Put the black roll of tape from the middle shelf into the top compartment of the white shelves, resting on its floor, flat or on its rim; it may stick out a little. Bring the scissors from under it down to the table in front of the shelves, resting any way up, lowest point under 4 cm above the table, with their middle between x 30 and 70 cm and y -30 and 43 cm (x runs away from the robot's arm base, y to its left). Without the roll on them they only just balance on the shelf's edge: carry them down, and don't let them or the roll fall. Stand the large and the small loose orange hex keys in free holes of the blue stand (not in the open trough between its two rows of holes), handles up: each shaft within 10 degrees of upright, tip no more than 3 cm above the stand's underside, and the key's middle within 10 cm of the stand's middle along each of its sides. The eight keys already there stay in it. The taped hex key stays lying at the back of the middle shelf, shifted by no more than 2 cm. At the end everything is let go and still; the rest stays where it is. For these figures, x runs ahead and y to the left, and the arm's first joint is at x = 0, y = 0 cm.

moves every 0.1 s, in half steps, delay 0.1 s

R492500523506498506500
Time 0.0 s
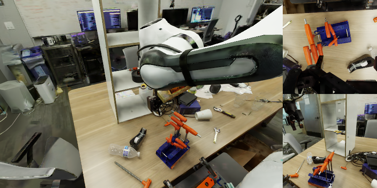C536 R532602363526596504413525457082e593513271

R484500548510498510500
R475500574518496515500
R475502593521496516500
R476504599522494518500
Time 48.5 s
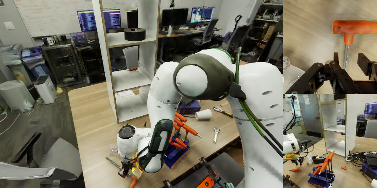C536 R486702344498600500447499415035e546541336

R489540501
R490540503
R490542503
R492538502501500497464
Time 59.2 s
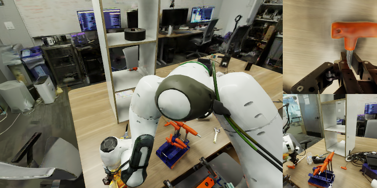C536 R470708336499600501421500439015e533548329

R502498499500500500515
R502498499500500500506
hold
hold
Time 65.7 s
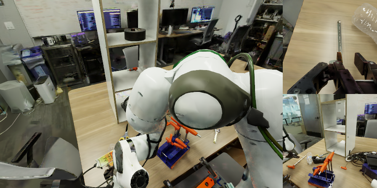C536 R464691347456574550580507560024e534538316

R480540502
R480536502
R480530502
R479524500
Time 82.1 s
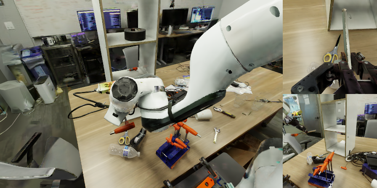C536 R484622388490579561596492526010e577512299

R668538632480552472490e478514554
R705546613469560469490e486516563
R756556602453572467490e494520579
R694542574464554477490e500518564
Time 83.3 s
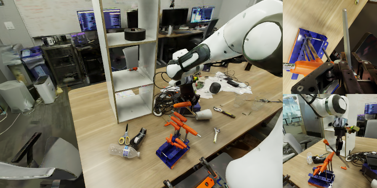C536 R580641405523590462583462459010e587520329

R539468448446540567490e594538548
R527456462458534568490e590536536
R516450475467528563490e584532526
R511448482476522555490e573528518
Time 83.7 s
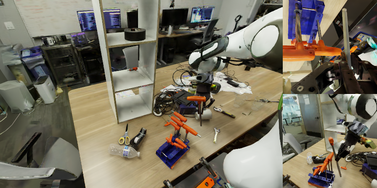C536 R588638396482577439583478449010e600525335

R506454490482516545490e558522513
R501464495488510532490e540516509
R495476496492504518490e524510505
R493484495496500509490
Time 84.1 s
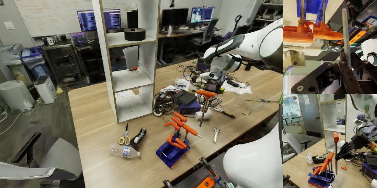C536 R591632395459565436581494442010e608528337

R492488493496498505490
R493488492
R498488492
R501490495
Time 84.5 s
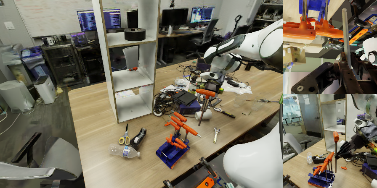C536 R589632395459564436582495443010e609528337

R504494495
R503498498
hold
hold
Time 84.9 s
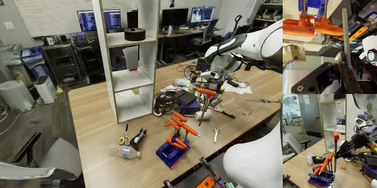C536 R590631394458563435582495442010e610528337

hold
R500522500
R500544500
R500572500
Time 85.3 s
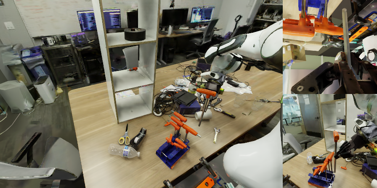C536 R589631394458563435582495443010e610529338

R498596501
R499596498
R483592491501498495490e519526521
R471580486503498494490e515518514
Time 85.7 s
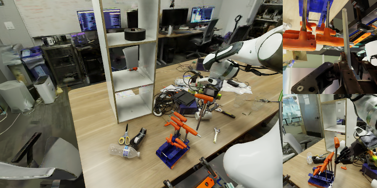C536 R589642394456561434581495442010e612533341

R469562486503498494490
R469548483503498494490
R474536483503500494490
R477530483505500493490
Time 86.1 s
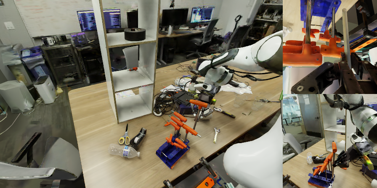C536 R582651393457561434582495443010e614536344

R479528484505500493490
R482524485503500494490e507494492
R485522486503500494490e509496492
R488522486503500494490
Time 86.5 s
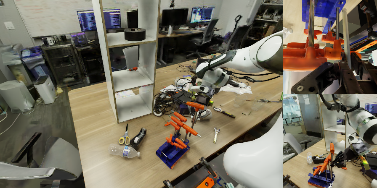C536 R579652392457561434582495443010e614536344

R490524487503500494490
R490524487503500494490
R494522490503500494490
R499520489503500494490
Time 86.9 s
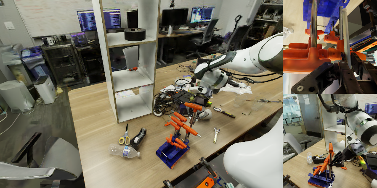C536 R577654391457561434582495442010e615537344

R502516492503500494490
R505516493503500494490
R505514493503500494490
R505514493503500494490
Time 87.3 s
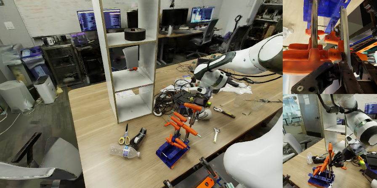C536 R576654391457561434582495442010e615537344

R504512491504500495490
R503506494
R503500494
R502496496
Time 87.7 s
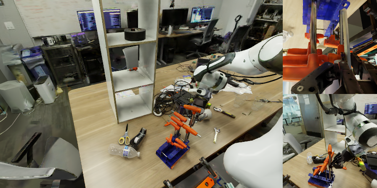C536 R576657390458563434581494442010e616537344

R503492498
R502492499
R502494499
hold
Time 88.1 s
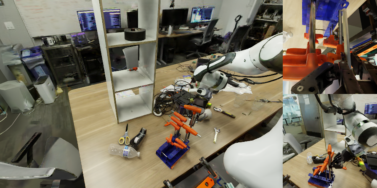C536 R577656390458563435581494442010e615536344

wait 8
R497510499498498501490
R496514498
R495520496499496503490
R495526496
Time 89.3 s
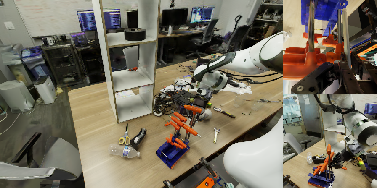C536 R577656389459564435581494442010e615536343

R496528498
R499528498e520520511
R499526498e522522510
R498518501
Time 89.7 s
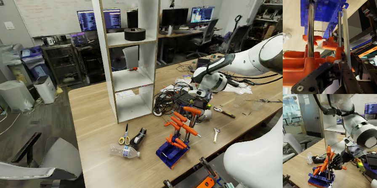C536 R577659389459564434582494443010e616537344

R498512501
R499508503
R498506504
R498506504
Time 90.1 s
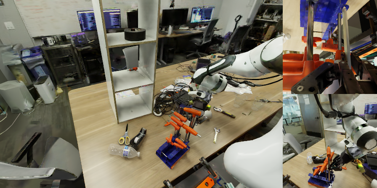C536 R577660388459563434582495443010e617538344

R498506504
R498506504
R500502504
R500500504
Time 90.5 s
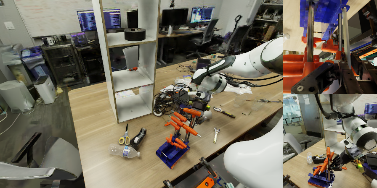C536 R576661388459563434583495444010e618538345

R500498504
hold
hold
hold
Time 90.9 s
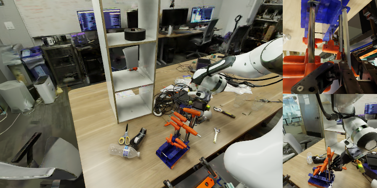C536 R576661389459563434582495443010e618539345

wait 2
R501502497
R501506497
R501510497
R501514497
R501516497
R502520499e515512503
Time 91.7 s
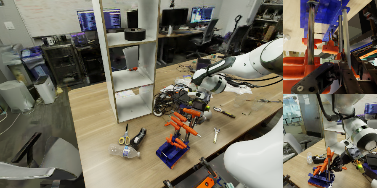C536 R576662388459563434583495444010e619540345

R502522499e518514503
R501524497
R501522497
R499522498503502498490
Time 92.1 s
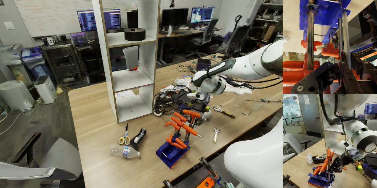C536 R576664388459563434583494444010e620541346

R499522498
R499520498
R497522495
R497524495505500497490
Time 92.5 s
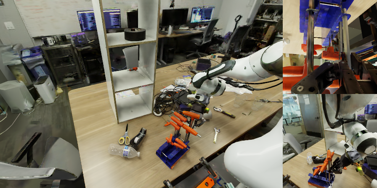C536 R576666388459563434582494444010e621543347

R497522495504500495490
R498524492504500495490e510502497
R498524492506500494490e510502497
R498522492506500494490
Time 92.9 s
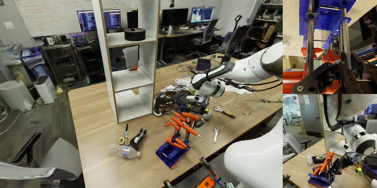C536 R576669388461564434583494444010e622543347

R499522494
R501522493
R501524495
R501526495
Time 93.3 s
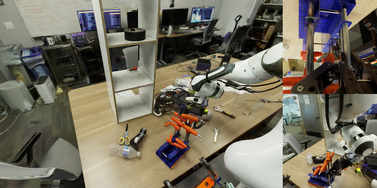C536 R576671388462566435583493444010e623544348

R501528495
R501528495
R501526495
R501528495
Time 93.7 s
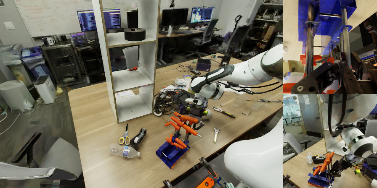C536 R576673387462566435583493444010e623546348

R503528494
R503528494e509512504
R502526496e508510502
R501526495
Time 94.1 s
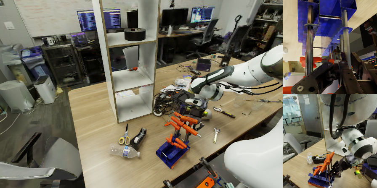C536 R576675387461566435583493444010e624547348

R501526495
R501526495
R501526495
R501526495
R501526495
R501526495
R501526495e478496510
R501526495e451486514
R500524496e422476521
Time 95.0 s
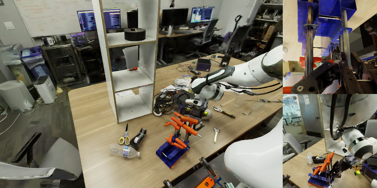C536 R576675387461565435582493444011e623546349

R500524500e400470523
R500522500505498497490
R500522500507496496490
R500522500506498499490
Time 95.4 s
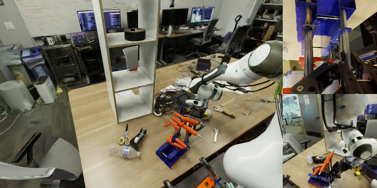C536 R576675387461564434582492444011e615544351

R501522502507500501490
R503524501505502501490
R503522501505502501490
R503522501507502501490
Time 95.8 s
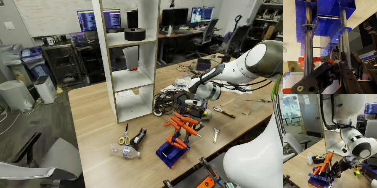C536 R576675386462565434583492444011e613543351

R501522502506502499490
R501522502506502499490
R501522502506500499490
R501520502506498499490
R501518502506496499490
R499516503506494499490
R499514503506492499490
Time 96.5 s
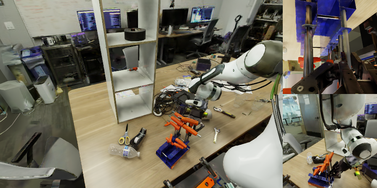C536 R576675386461564434583493444011e612543351

R499512503506490499490e508506502
R499510503504488500490e513508502
R499510503504484500490
R502510503503484501490
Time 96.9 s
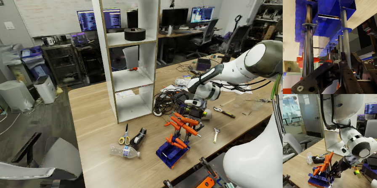C536 R576675386464565433585493448011e612543351

R502512503501484502490
R502512503499484503490e521528513
R502514503499486503490e527528510
R502512503499490503490
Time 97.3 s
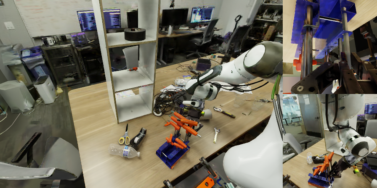C536 R576677386470566431589493455010e613545352

R502504503
R502498503
R502494503
R502490503
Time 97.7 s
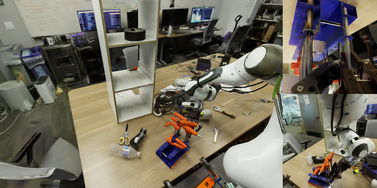C536 R576680386471566431590494457010e615547354

R501490502
R501490502
R501492502
R501494502
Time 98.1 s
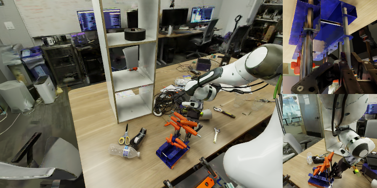C536 R576679386471566431590494458010e615548353

hold
hold
hold
hold
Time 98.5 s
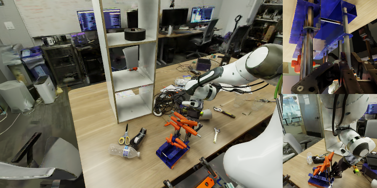C536 R576678387471566430590494457010e616548353

R500502500500500500516
R500502500500500500516
R500502500500500500516
R501502497499500498508
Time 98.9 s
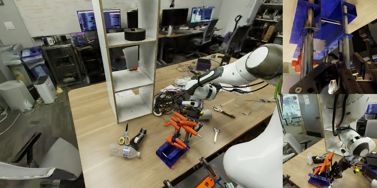C536 R576678387471566431590495457026e616548353

R500502496
R500504496
R500504496
R500504496
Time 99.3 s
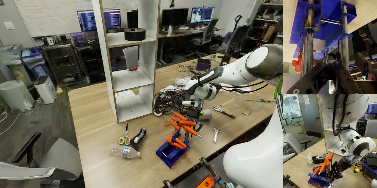C536 R576678387471566430590494457026e616548353

hold
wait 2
R509486516
R519474533
R532450556
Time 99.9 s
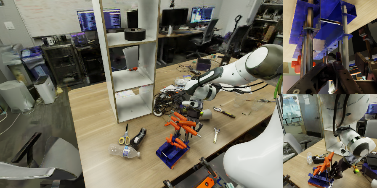C536 R576678387471565430590494457026e616548353

R541432571e515506498
R530422584505508497500e514498492
R514418593509514495500
R485454587516524491500
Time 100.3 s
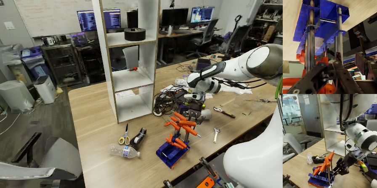C536 R581669397472567431590493456026e616548353

R461490577519528489500
R450510558517528490500
R441524554519530489505
R435532556521532488505
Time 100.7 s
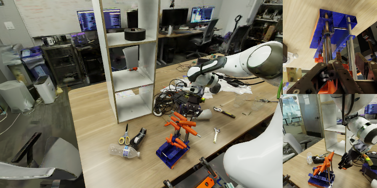C536 R577667409469574440583491446027e616547353

R443530549519530489500
R441532550521532488500
R441532554523534487500
R450528549521530488500
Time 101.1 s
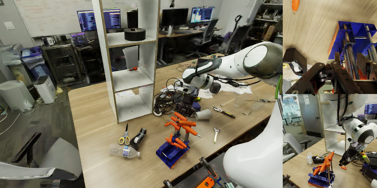C536 R568672417467582452574491434031e613547354

R448530550521532488505
R448532555523534487505
R457530550520532486500
R460542546520530486500
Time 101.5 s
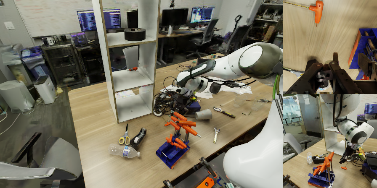C536 R560677425467588466563494423036e609548356

R461552548520530486500
R466556545518528487500
R477562532514520492500
R490560522509514495500
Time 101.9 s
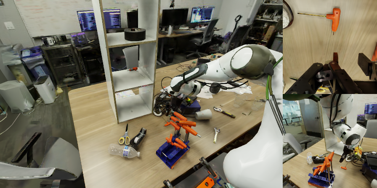C536 R552684432469592478553498415036e604549358

R501556518507510496500
R507550517505508497500
R508542518505508497500
R506528519505506497500
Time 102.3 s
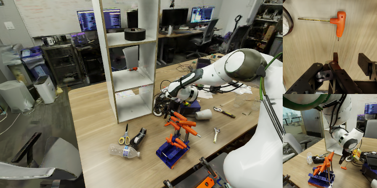C536 R551691432469593480549498413036e602553360

R506524519505504497500
R506522519505504497500
R508524518505502497500
R507526517505502497500
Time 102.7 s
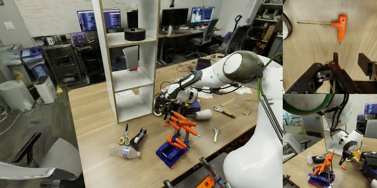C536 R550694432469593481549499413036e602555362

R509528516505502497500
R509524516505502497500
R509518516505502497500
R507512517505502497500
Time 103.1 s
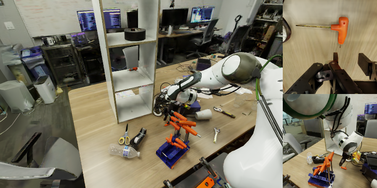C536 R550697432469593481549499413036e602557362

R507508517505502497500
R509508516505502497500
R506506510
R504506507
